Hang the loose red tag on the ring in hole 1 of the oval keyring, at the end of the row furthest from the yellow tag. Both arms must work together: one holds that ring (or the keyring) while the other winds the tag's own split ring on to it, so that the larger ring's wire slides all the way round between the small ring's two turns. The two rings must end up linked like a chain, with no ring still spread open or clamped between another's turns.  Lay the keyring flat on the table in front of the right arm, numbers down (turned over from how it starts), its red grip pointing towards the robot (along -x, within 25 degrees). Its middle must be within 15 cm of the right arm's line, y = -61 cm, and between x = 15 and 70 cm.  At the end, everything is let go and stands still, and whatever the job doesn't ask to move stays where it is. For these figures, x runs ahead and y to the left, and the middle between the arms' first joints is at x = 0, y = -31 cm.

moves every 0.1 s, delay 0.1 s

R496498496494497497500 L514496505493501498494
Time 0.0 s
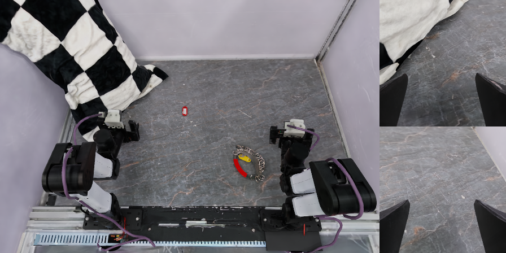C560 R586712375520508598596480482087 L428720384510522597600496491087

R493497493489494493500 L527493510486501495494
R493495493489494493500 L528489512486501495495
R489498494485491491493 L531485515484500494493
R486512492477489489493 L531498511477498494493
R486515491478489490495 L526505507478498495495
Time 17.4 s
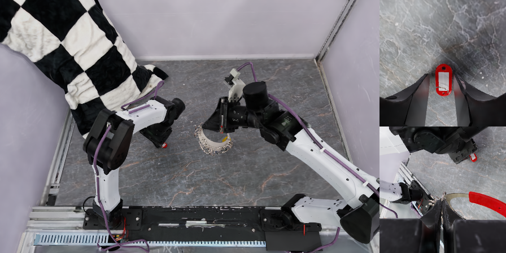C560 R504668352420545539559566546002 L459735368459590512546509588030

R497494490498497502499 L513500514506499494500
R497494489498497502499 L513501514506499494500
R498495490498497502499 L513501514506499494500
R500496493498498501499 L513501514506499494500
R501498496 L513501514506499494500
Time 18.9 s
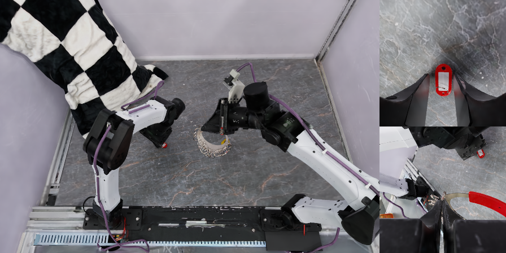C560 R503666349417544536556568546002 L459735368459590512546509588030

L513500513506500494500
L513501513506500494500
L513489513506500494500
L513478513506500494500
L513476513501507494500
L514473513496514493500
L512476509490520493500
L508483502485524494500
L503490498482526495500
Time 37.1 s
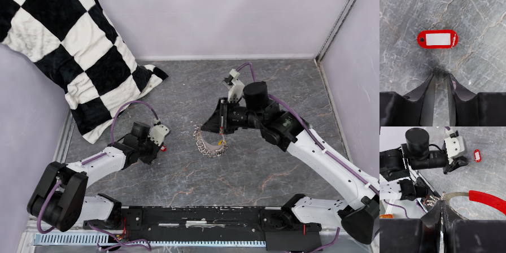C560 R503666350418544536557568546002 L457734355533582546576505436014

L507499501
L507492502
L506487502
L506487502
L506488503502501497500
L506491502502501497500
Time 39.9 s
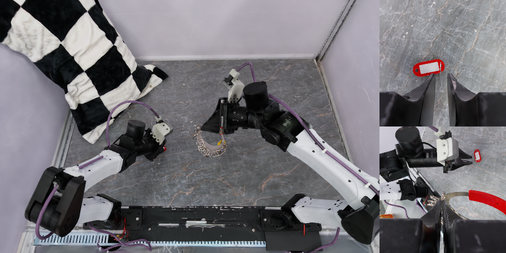C560 R503666350418544536557568546002 L466728360556567550564504423014

L499511499502504500500
L498514496
L496514495
L495513494
L495511494
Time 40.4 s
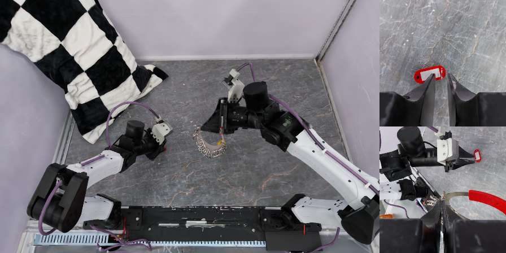C560 R503666350418544536557568546002 L467728361559564550562504422014

L495511494
L495511493
L494512494
L495511494
L497506497
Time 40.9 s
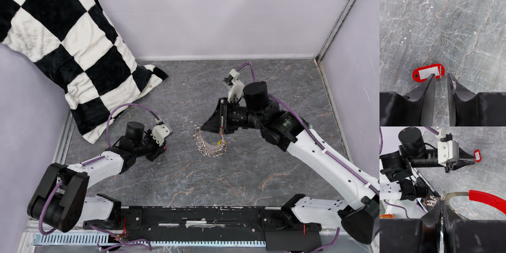C560 R503666350418544536557568546002 L466730360559564549561505421014

L498501500
L499499501
hold
hold
hold
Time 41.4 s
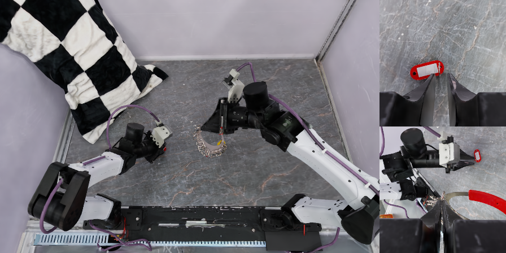C560 R503666350418544536557568546002 L466731359558565549561505421014

L500500502
L500501504
L501502505
L502503506
L502501505
L502499505
L502497505501500500486
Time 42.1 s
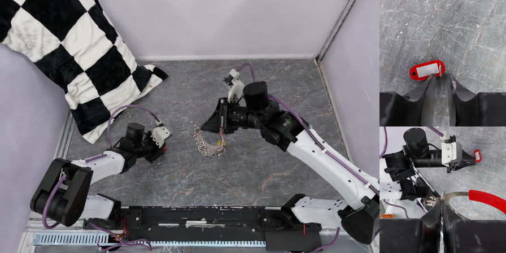C560 R503666350418544536557568546002 L466733360558566548561504421014

L502497505501500500486
L502497504500500500493
L502497504
L502497504
L501497503
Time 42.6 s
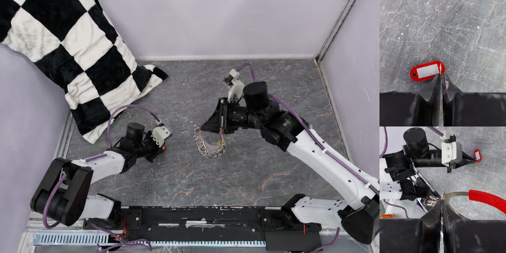C560 R503666350418544536557568546002 L466733360558565548561505421001

L501497503
L501498501
hold
hold
L499501498
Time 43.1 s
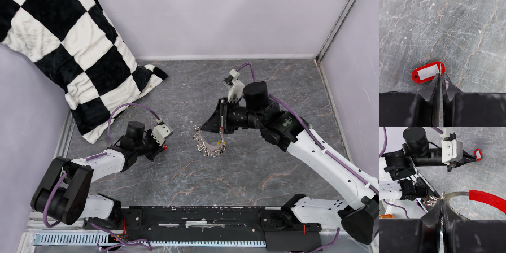C560 R503666350418544536557568546002 L466732361558565549561505421001

hold
hold
hold
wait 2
L500499501501500500514
L500499501501500500509
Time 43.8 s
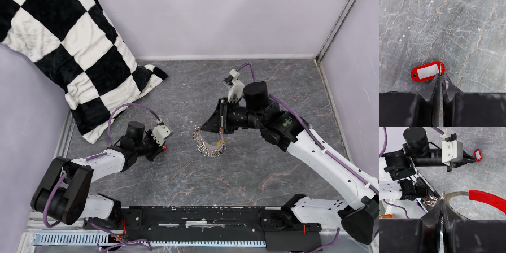C560 R503666350418544536557568546001 L466732361558566548561504421002

L500499501501500500507
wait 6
L501500501
L502500502
L502500503
L502501504
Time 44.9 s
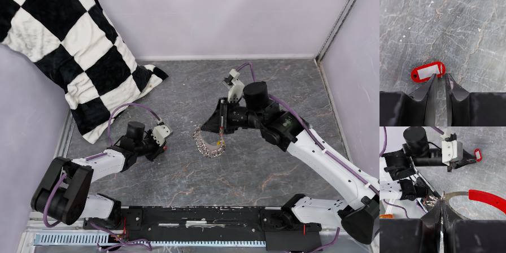C560 R503666350418544536557568546001 L466732361558565548561505421010

L501501503
L501502503
L501502502499499500491
L501502502499499500491
L501503502
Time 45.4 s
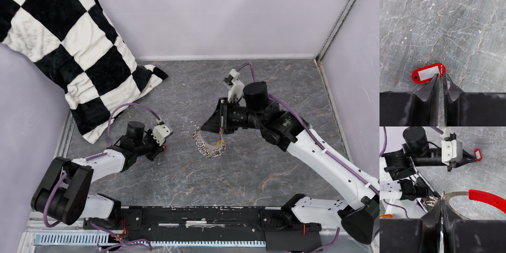C560 R503666350418544536557568546001 L466732361558565549561505421003

L501502501
L500502500
L500502498
L500502498
L500502498
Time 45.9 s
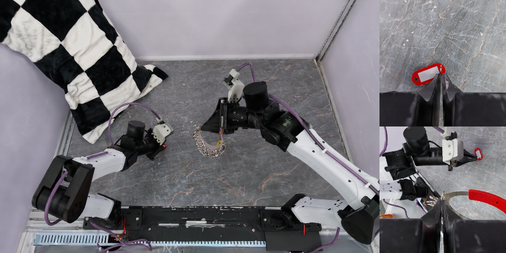C560 R503666350418544536557568546001 L467732362558564549561506421001

L499502498
L499502498
L499502498
L499502498
L499502498
L499502498
L499502498
L499502498
L499502498
L499502498
L499502498
L499497498
L499493498
L499486499
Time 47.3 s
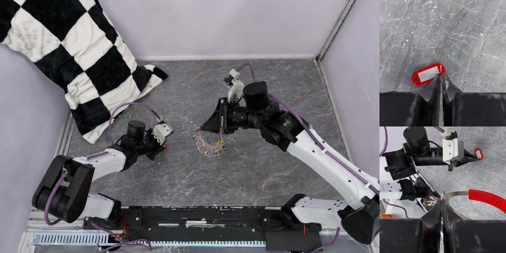C560 R503666350418544536557568546001 L467732362558565549561505421001

L499479500
L500471504
L501464508504500499500
L502462509504500499500
L501462508503500499500
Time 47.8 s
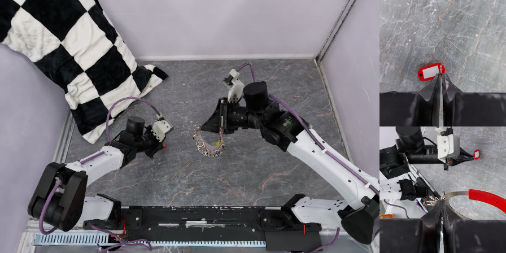C560 R503666350418544536557568546001 L467725362558567547561504421001

L500472506
L499482504
L499490502
L499492502
L500490505504501498500
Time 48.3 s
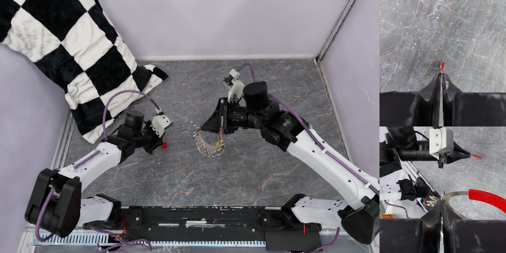C560 R503666350418544536557568546001 L467720362557568546561503421001

L501490506504501498500
L502492506504501499500
L504495503502502499500
L503497501
L503498501
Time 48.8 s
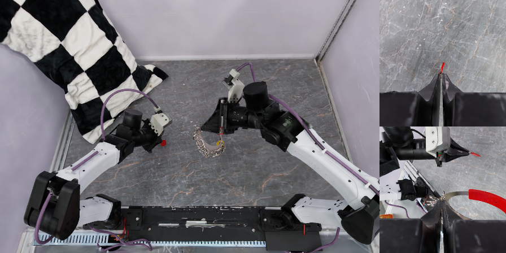C560 R503666350418544536557568546001 L466718364557566549562504422001

L503499501
hold
hold
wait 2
R498500495498497500499 L499487494503507503500
R496499490495494500499 L497474487505514505500
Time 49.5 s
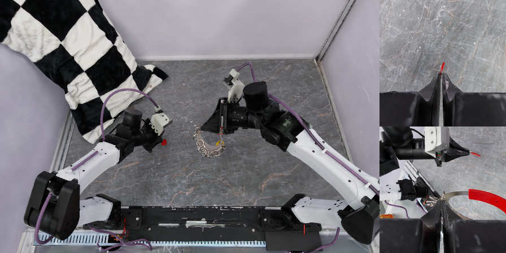C560 R503666350418544536557568546001 L467717364558565548560505420001

R496499490495494500499 L496476486504513505500
R495498489494494500499 L497471485505514505500
R494496488494493501499 L496474485504513505500
R494496488495494501499 L496481486502511505500
R493495487494493501499 L498474486505511505500
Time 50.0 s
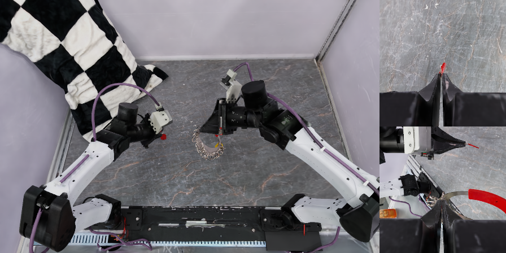C560 R501666348416545531554570546001 L468703363564561546547517413001

R493495486493493500499 L501471485506512505500
R494495489493494500499 L501478486504510505500
R494495490494494500499 L504475485506511504500
R494496490494494501499 L508475482506513505500
R495496491495495500499 L506484483504511504500
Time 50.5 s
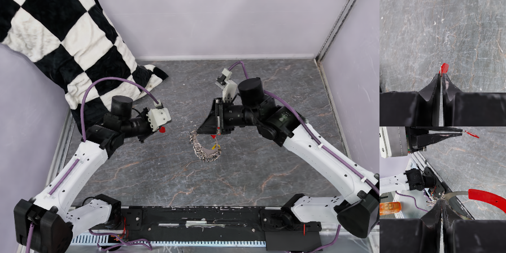C560 R499665346414545524551572547001 L469690362567558546536530411001

R497497492495496500499 L509478484506511504500
R498497493496497500499 L511478483507512504500
R499498493496498500499 L517473481509514505500
R499499494497498500499 L520469481512514505500
R499498494497498500499 L522472480512513505500
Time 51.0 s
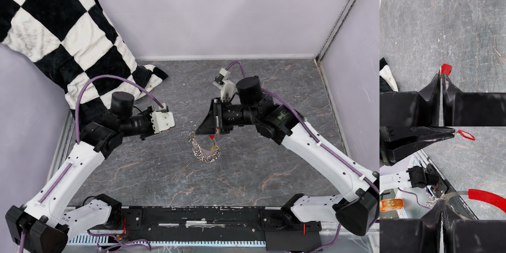C560 R498664345414545521550573547001 L475677358574553542520543412001

R499499495497498500499 L522476480512512505500
R500499497 L520482483510508505500
L519486486508505505500
L509495492504500505500
L508498495501497504500
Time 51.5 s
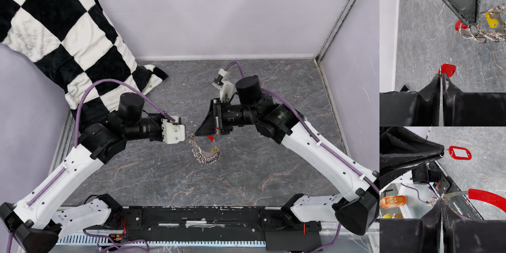C560 R498664344413546518549574545001 L487666351581547536503557418001

L507502497498495504500
L507504497497496504500
L506504496497496503500
L504505497496495503500
L503505497496495503500
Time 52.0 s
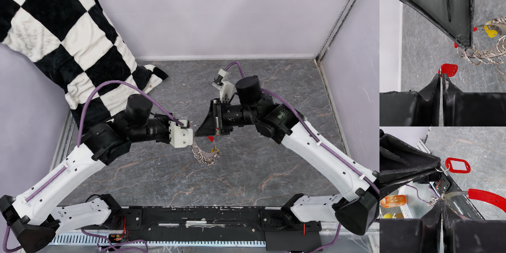C560 R498664343413546518549574545001 L492663348581547536501560420001

L503504497496495503500
L501505498496495503500
L500506498496495503500
L500505498496496503500
L501505497497496502500
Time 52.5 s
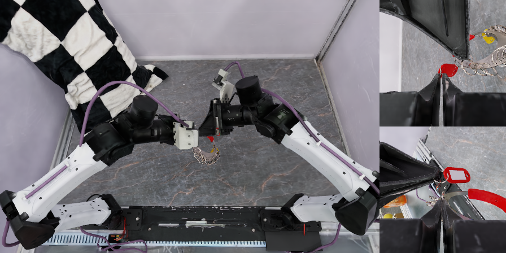C560 R498664343413546518549574545001 L495661347580547536501559420001

L501504497497497502500
L500506498497497502500
L498506500497496502500
L497506501497496502500
L497507501497496502500
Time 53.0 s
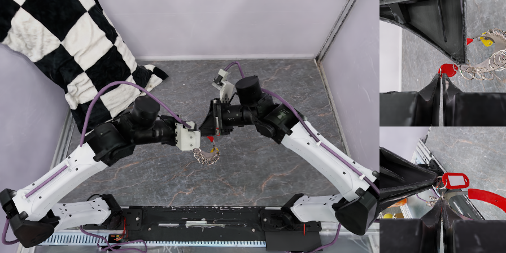C560 R498664343413546518549574545001 L496660346581547535500560420001

L497507501497496502500
L497507501497496502500
L497506500497497502500
L498506500497498502500
L498504500
hold
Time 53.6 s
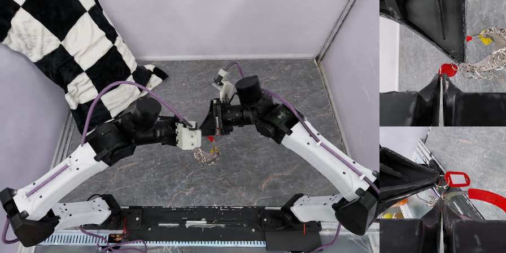C560 R498664343413546518549574545001 L495662346579549536502557418001

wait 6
L501499498
L502500496
L503500495
L503501494
L502501495
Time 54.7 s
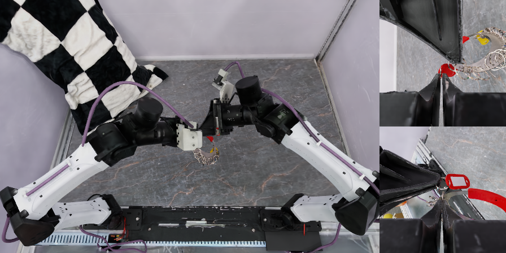C560 R498664343413546518549574545001 L496662345579550536501557418001

L501502496
L500503496
L499503496
L499504496
L499505496
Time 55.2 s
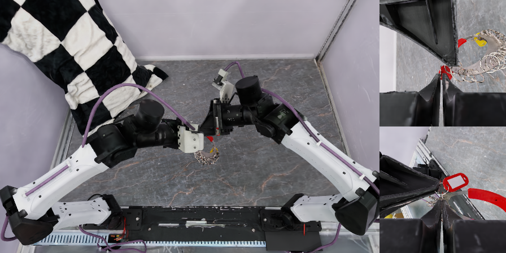C560 R498664343413546518549574545001 L496662344579550536501557418001

L499507497
L499508498
L499508499
L499509499
L499509499
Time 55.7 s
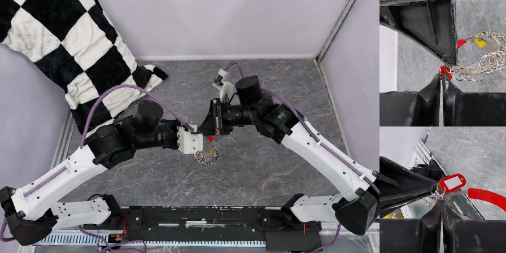C560 R498664343413546518549574545001 L496662343579550536501557418001

L500507499
L501504499
L501504498
L501503498
hold
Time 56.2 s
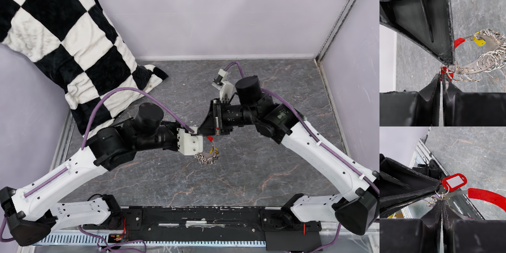C560 R498664343413546518549574545001 L496663343579550537502557418001

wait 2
L500502499
L500502498
L501501497500502499500
L502499496500503497500
L502499496500505496500
L503499496499506495500
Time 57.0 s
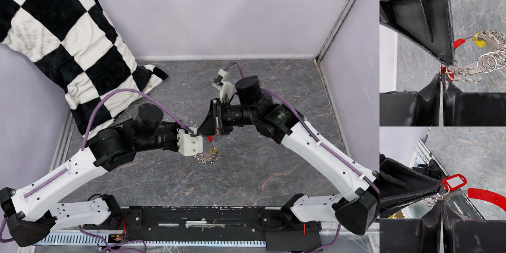C560 R498664343413546518549574545001 L496663343579548537503558419001

L502499496499507494500
L502500496499508494500
L502500496499508494500
L502500496499508494500
L502500496499509495500
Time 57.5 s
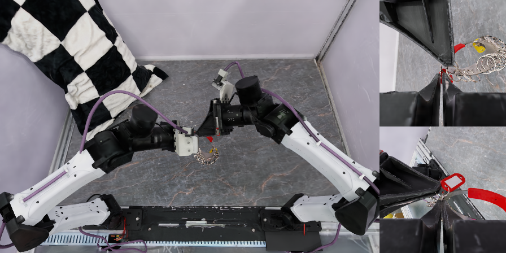C560 R498664343413546518549575545001 L496663343584543534504557418001

L502499496500509495500
L501499495500509495500
L501499495501509494500
L501499495501509494500
L501499496500509494500
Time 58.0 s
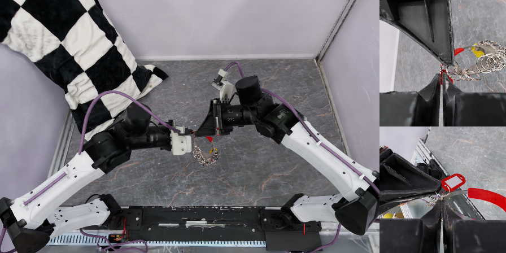C560 R498664343413546518549575545001 L496663343588537529503557418001

L502499496500509495500
L502499496500509495500
L502498495501508494500
L502498495501509494500
L502498495501509494500
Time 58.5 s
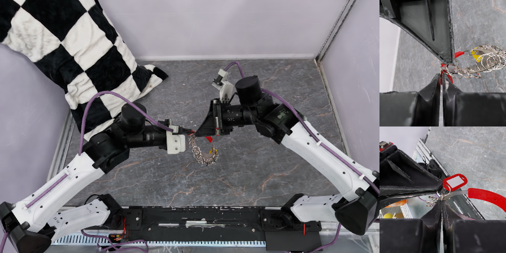C560 R498664343413546518549575545001 L496663343592532525503556417001

L502497495501509494500
L502497495501509493500
L502496494501509493500
L502496494500509493500
L502496494500509493500
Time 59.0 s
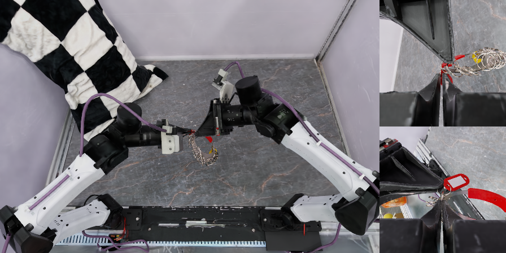C560 R498664343413546518549574545001 L495664343595526520502556418001

L502496494500509493500
L501495494500509492500
L501495494500509493500
L501495494499509493500
L502495494500509493500
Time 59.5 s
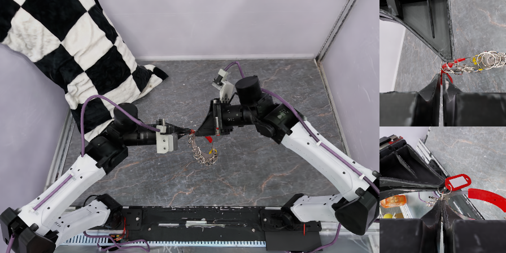C560 R498664343413546518549574545001 L495664344597519516502556417001

L502495494500508493500
L502495494500508493500
L501495495500508494500
L501495495500508494500
L501495495500508494500
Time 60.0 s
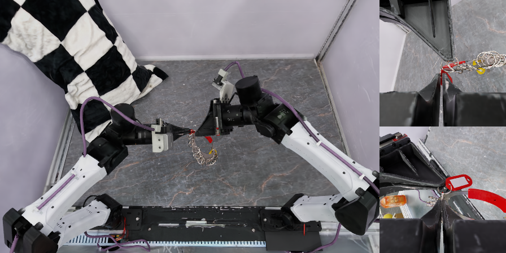C560 R498664343413546518549574545001 L495664344598513512502556417001

L502495495500508494500
L501495495500507494500
L501495495501507495500
L501495495501507495500
L501495495501507495500
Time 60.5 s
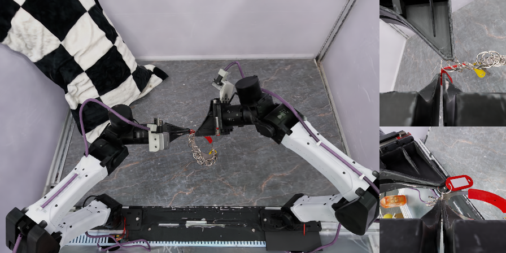C560 R498664344413546518549574545001 L494664344599508509503555416001

L501495495501507495500
L501495495501507496500
L501496496501507496500
L501497496500506497500
L501498496501506497500
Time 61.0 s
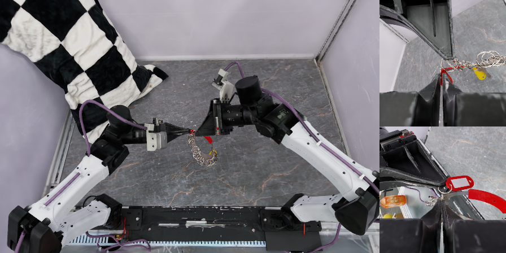C560 R498664344413546518549574545001 L494664344600505506503554416001

L501498496501505498500
L501498496501505499500
L501498496501504499500
L501498496500504499500
L501498496500504499500
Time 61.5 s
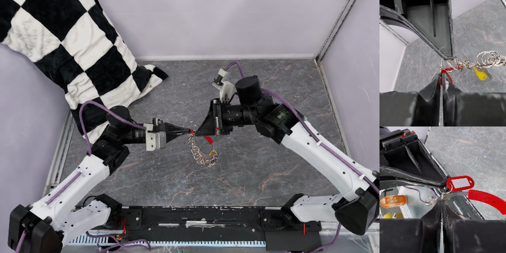C560 R498664344413546518549574545001 L494665344600504505503554416001

L501498496501504499500
L501498496501504500500
L501498496501503500500
L500498497
L500498497
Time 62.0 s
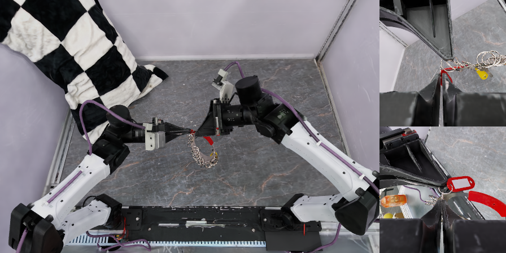C560 R498664343413546518549575545001 L494664344600503503501554416001

L500499498
hold
hold
hold
hold
